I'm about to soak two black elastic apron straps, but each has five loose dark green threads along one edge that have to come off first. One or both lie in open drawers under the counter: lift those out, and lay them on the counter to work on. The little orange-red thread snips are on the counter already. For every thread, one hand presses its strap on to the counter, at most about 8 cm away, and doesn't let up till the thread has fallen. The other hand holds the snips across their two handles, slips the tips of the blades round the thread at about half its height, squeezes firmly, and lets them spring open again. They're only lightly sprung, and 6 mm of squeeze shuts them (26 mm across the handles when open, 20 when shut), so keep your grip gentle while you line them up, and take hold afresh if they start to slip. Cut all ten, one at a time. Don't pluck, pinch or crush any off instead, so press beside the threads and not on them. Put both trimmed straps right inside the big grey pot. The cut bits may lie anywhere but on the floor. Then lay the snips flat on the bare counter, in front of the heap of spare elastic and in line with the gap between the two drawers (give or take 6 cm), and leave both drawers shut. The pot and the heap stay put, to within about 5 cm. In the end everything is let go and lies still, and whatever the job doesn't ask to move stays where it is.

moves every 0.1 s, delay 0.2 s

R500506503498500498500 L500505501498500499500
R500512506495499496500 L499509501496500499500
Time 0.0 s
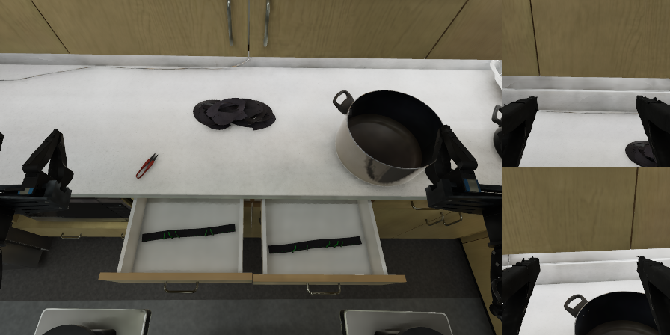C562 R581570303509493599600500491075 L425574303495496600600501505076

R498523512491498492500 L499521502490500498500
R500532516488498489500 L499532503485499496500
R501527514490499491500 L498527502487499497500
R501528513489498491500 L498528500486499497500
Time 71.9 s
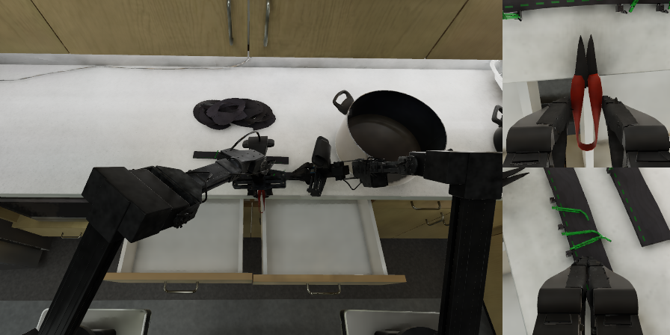C562 R536685340427565522532504595000 L510686323514599500599486499023

R459487507503485499500 L484501500
R462493506502486499500 L490501499
R469499504501488499500 L493501500
R473500504502490499500 L493502501
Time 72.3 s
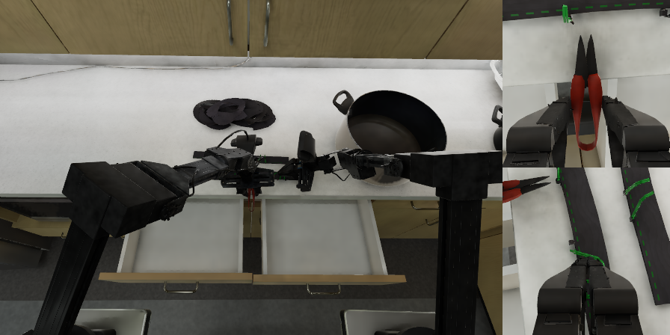C562 R524683341425566511516503599000 L506686323514599500599486499023

R476500503502492499500 L494501500
R480499503501493500500 L494501500
R483498503501494500500 L494502500
R486498503501496500500 L494502501
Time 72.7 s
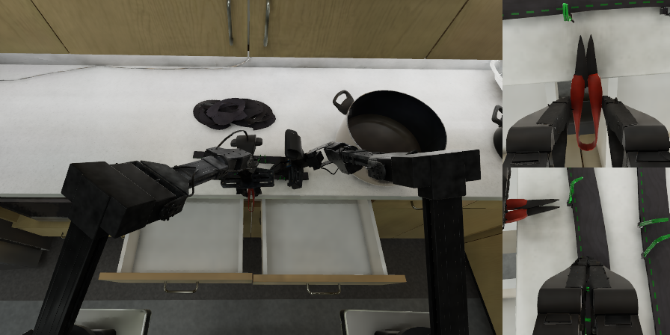C562 R517684341426567503506502600000 L505686323514599499599486500023

R486498504501496500500 L496501501
R486499503501496500500
R485499503502496500500
R486499504502496500500
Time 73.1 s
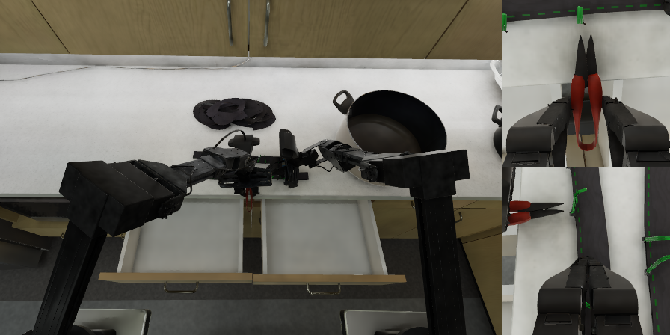C562 R515685341426567500502503600000 L504686324513599499599487501023

R488498503501497500500
R491497503
R493496504
R493496504
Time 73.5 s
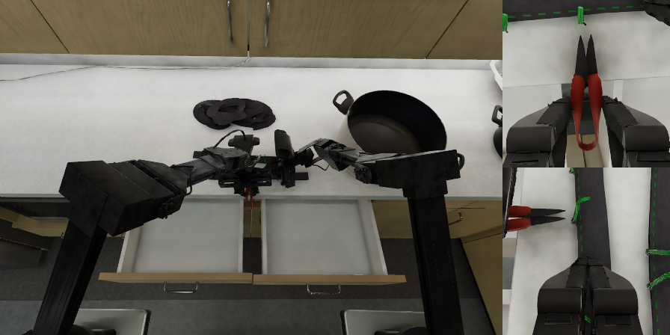C562 R513686341426567498499503600000 L504686324513599499599487501023

R493495503
R495497502
R497497502
R499498502
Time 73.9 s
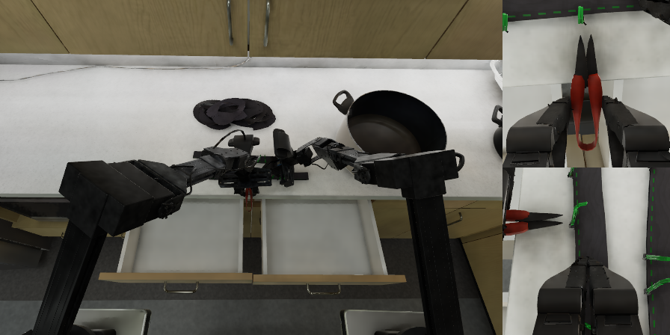C562 R511685342426567497498502600000 L504686324513599499599487501023

R500498501
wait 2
R496501501 L499501502
R492503500 L497501503
R489505499 L498501503
R489508499 L499501503
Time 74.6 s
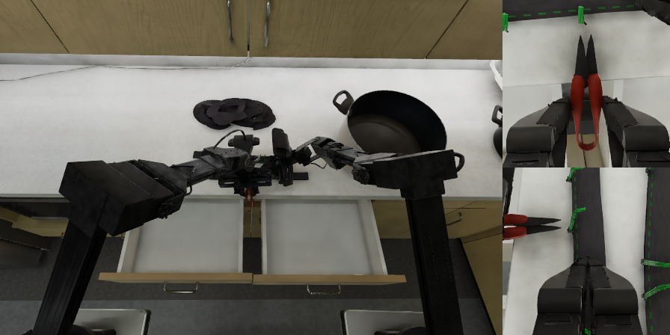C562 R510685343426567498498501600000 L504686324513599499599487500023

R492509499 L501501502
R495509499
R499509498 L502500502
R501508499 L501501501
